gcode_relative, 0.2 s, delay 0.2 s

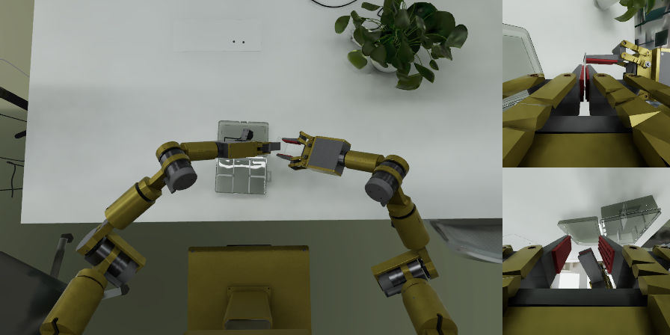R 555 -116 123, 26 70 -66, -94 34 -1, 41. L 559 -85 136, 16 -77 -62, -22 -64 74, 1. Camera 323 -14 1356, 14 0 -99, -1 -100 0

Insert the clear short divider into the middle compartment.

T1 G91 G1 X0.0 Y0.2 Z0.6 A0.0 B0.0 C0.0 S52.8
T2 G91 G1 X0.0 Y0.0 Z0.0 A0.0 B0.0 C0.0 S0.0
